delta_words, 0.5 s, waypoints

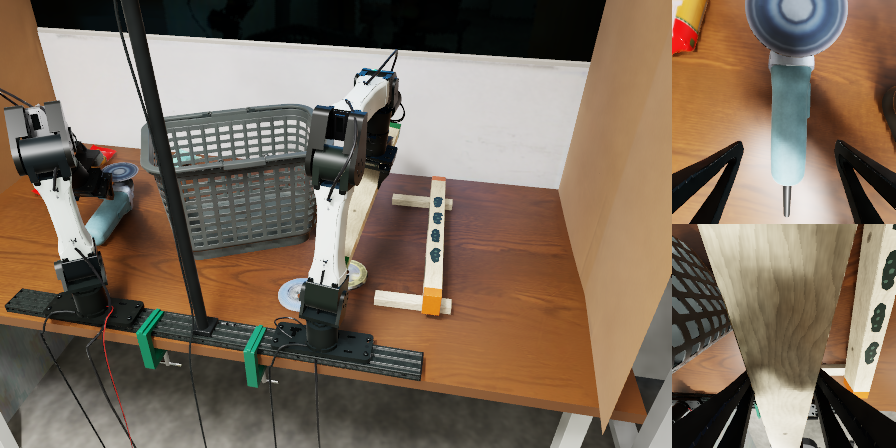R 76 640 1119, -8 99 11, 95 11 -28, 52. L -612 739 1210, 4 88 48, 100 -1 -7, 87. Camera 853, 0 56 83, 100 -1 0

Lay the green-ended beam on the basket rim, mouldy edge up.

R left 107 up 147 near 26 tipaway 23 cw 22 tipleft 19 close 40 L right 0 tipaway 0 close 1
